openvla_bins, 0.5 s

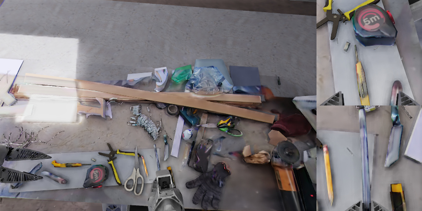R 9 284 575, -8 5 100, 99 -11 9, 6. L -412 217 526, 46 42 79, -16 91 -39, 58. Camera 706, 4 -38 -92

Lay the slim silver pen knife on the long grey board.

110 135 141 130 115 97 0 128 128 128 128 128 128 128
